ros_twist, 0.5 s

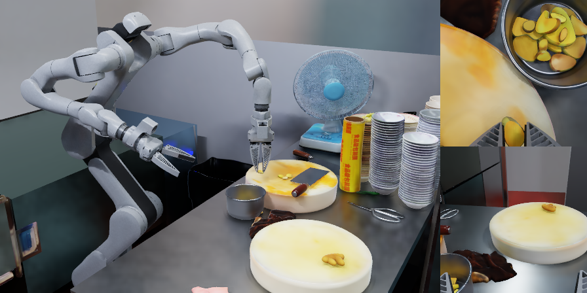R 335 -255 238, 93 1 -38, 0 -100 -3, 119. L 526 54 135, 3 -8 -100, -94 -34 0, 19. Camera 992 -1659 875, -33 88 -34, 94 35 0

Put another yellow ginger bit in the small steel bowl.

right_twist: {linear: {x: 0.000, y: 0.000, z: 0.000}, angular: {x: 0.00, y: 0.00, z: 0.00}}
right_gripper: {position: 0.119}
left_twist: {linear: {x: -0.034, y: -0.247, z: -0.032}, angular: {x: -0.21, y: -0.06, z: -0.29}}
left_gripper: {position: 0.000}
